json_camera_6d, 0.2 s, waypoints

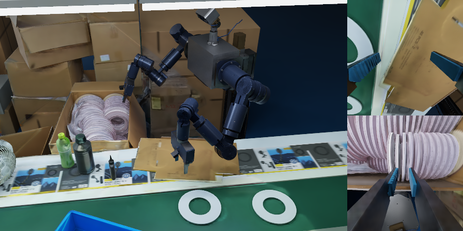R -321 -102 2121, -35 78 52, -11 -58 81, 20. L 37 244 1614, -3 82 58, -43 -53 73, 91. Base. Camera 1201, 0 -83 -56
{"right": {"position": [-0.321, -0.102, 2.121], "rotation": [-0.931, -0.222, -0.291, -0.114, -0.581, 0.806], "gripper": 0.020}, "left": {"position": [0.037, 0.244, 1.614], "rotation": [-0.902, 0.227, -0.367, -0.431, -0.530, 0.731], "gripper": 0.091}, "base": [0.000, 0.000, 0.000]}

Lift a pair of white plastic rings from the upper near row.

{"right": {"position": [-0.330, -0.049, 2.105], "rotation": [-0.935, -0.215, -0.283, -0.118, -0.564, 0.817], "gripper": 0.021}, "left": {"position": [0.037, 0.244, 1.614], "rotation": [-0.902, 0.227, -0.367, -0.431, -0.530, 0.731], "gripper": 0.091}, "base": [0.000, 0.000, 0.000]}
